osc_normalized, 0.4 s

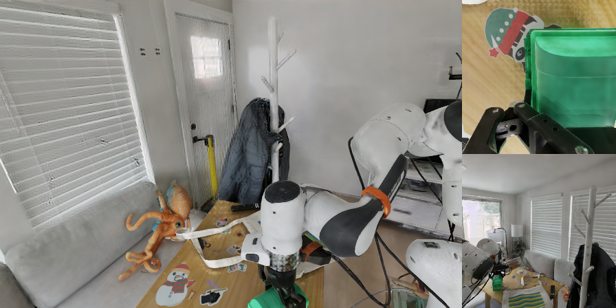R 384 201 52, 0 0 -100, -87 49 0, 78. Camera 262 575 629, 50 -79 -37, -86 -51 -6

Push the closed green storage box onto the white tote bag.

[-0.003, 0.001, 0.115, 0.000, 0.000, 0.000, 0.15]
